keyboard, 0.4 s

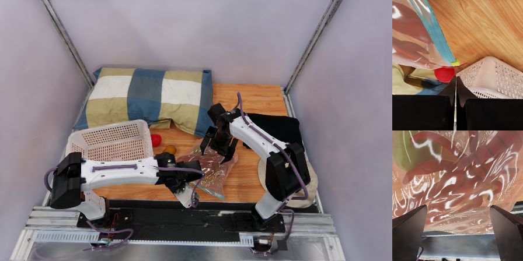R 90 800 388, -12 99 6, 90 13 -41, 81. L -81 789 308, 1 95 30, -72 21 -66, 0. Camera 919, 2 84 54, 100 -2 0

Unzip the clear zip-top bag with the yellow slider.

R> x1 L> f4
